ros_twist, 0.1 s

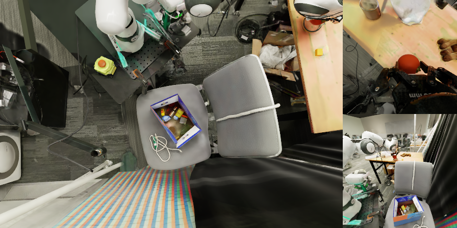R 535 693 60, -2 50 -87, 98 17 7, 75. Camera 508 -150 942, -7 6 -100, 65 76 0

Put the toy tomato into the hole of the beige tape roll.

twist: {linear: {x: 0.001, y: 0.000, z: -0.015}, angular: {x: 0.00, y: 0.00, z: 0.00}}
gripper: {position: 0.035}
